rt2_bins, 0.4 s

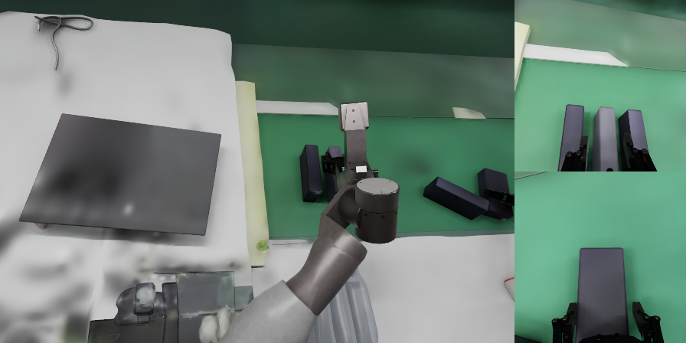R 471 -566 -2, 59 -20 -78, -33 -94 0, 69. L 534 -95 98, 78 -20 -60, -6 -97 25, 42. Camera 149 197 682, 50 -15 -85, -8 -99 13

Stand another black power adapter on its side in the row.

0 128 128 120 128 128 128 0 116 96 158 68 149 123 103
